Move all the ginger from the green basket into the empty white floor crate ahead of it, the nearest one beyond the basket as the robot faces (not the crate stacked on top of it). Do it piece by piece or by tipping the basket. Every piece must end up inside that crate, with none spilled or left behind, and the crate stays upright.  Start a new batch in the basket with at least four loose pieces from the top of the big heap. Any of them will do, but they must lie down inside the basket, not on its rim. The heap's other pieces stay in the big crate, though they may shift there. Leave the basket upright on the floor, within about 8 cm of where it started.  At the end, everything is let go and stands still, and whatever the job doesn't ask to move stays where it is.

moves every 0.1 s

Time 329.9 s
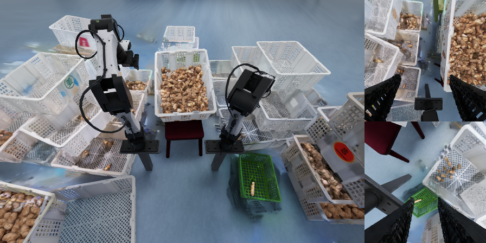C551 R582666391486599503572508569046 L431611419501589546600498502094

R435445522504485508500
R439452517503487508500
R445458512503489508500
R451463509502491508500
R463470505501495507500
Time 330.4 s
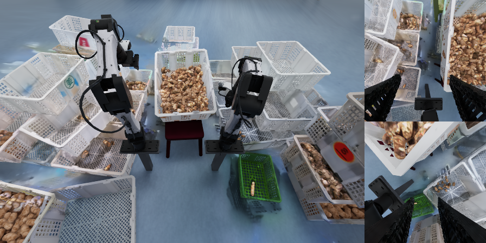C551 R565654400482598503555508583046 L431611419501589546600498502094

R463472507502494506500
R461475509501492506500
R454474514502489506500
R464477510501492506500
R464479511502492506500
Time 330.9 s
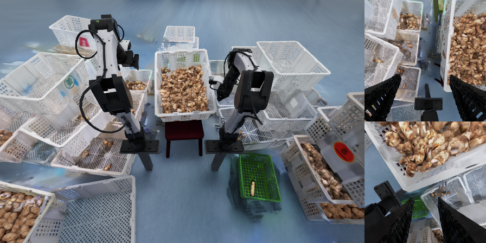C551 R551647406480598503541506591046 L431611419501589546600498502094

R462480512502491505500
R454478517504488505500
R463481512503491505500
R465482514505492505500
R462484516506491505500
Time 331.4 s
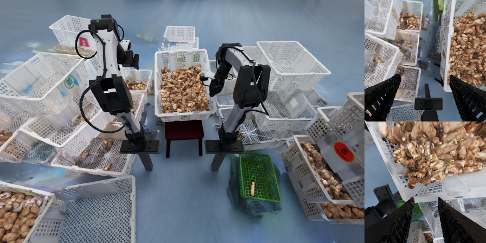C551 R540644412479598501527505596046 L431611419501589546600498502094

R454483522508488505500
R463484519507491506500
R463485522509492506500
R460485523510491506500
R451485526512488507500
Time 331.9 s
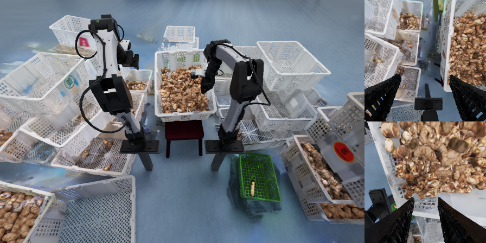C551 R529643417478598501514502599046 L431611419501589546600498502094

R459486523510491506500
R460487523511492506500
R457487524511491507500
R450487525512489507500
R459487521511491506500
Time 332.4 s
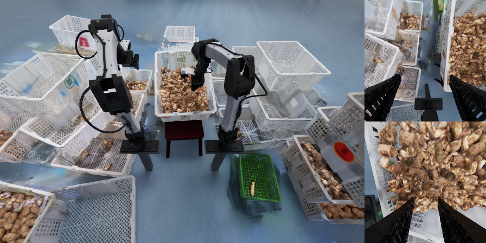C551 R515644424475597504500496600046 L431611419501589546600498502094

R459488520511491506500
R457489520512490506500
R451490522513489507500
R458490519511491506500
R463492517510492506500
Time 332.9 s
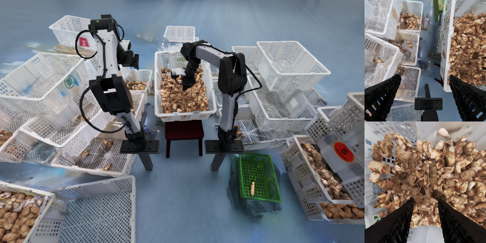C551 R500647429472596507489490599046 L431611419501589546600498502094

R467492516509492505500
R468493514509492505500
R469493512508493504500
R474491511508494505500
R479490510507495504500
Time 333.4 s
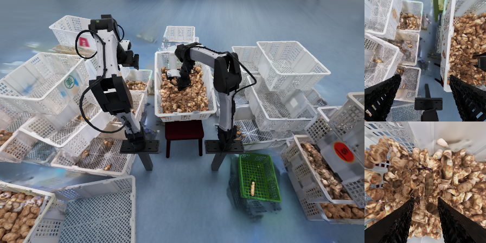C551 R494650431472596507483487598046 L431611419501589546600498502094

R483491509506496504500
R483493508505497503500
R483494507505497503500
R483495507504497503500
R484493507505497504500
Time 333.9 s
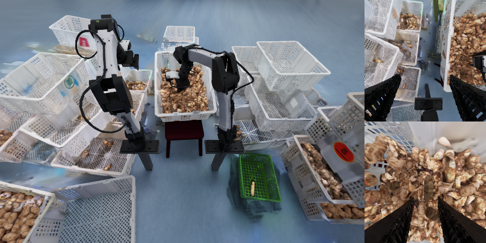C551 R493653432473596506482489598046 L431611419501589546600498502094

R486490507505497504500
R486488506505497505500
R487487505505497504500
R487487505505497504500
R487487505505497504500
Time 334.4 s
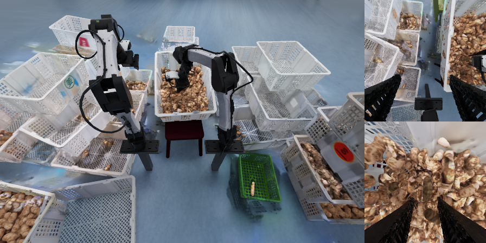C551 R492653432473596506481488598046 L431611419501589546600498502094

R488489505505498504500
R491492503503498503500
R495495502
R498496501
hold
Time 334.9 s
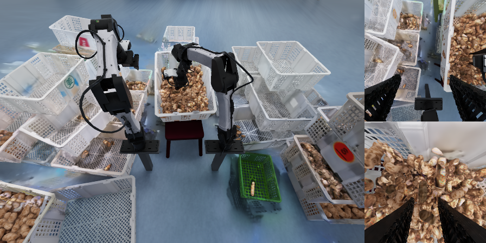C551 R489650434470595510479483596046 L431611419501589546600498502094

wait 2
R498509499497503500500
R496515499495505499500
R496516499494505499500
R496519499494505498500
R497515500495504499500
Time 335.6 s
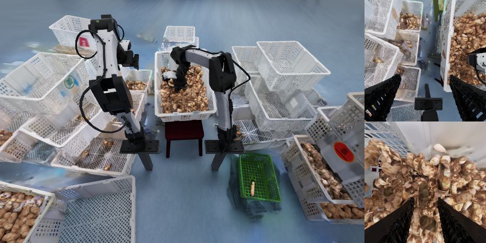C551 R488655434472596507481487597046 L431611419501589546600498502094

R498512500496503499500
R498511500496503499500
R498510500496503499500
R499509499496502499500
R500509498497501499500
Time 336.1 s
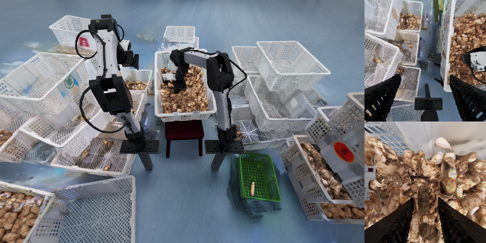C551 R488659434474596504481490598046 L431611419501589546600498502094

R501508497497501499500
R501506498
R501506497
R501505497
R501505497
R501505497
R501504497
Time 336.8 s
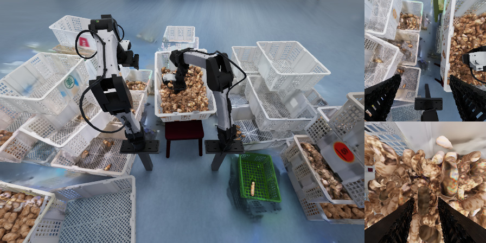C551 R488660434474596503481491598046 L431611419501589546600498502094

R501504498
R502503498
R502502498
R502501498
R502501498
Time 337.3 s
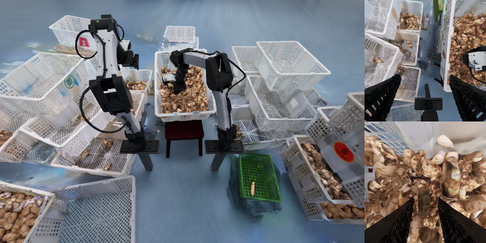C551 R488660434474596503481492598046 L431611419501589546600498502094

R502501498
R502501498
R502501498
R502501499
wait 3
R501500500500500500495
R501500500500500500495
R500500500500500500492
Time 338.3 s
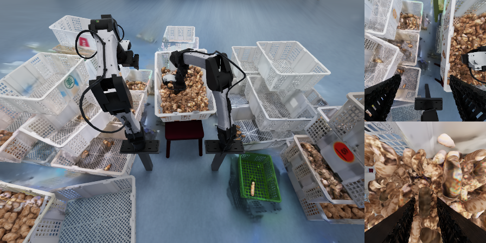C551 R488661434474597502482493598041 L431611419501589546600498502094

R500499500500499500492
R500499500500499500492
R500499500500500500492
R500499500500499500492
R500499500500499500492
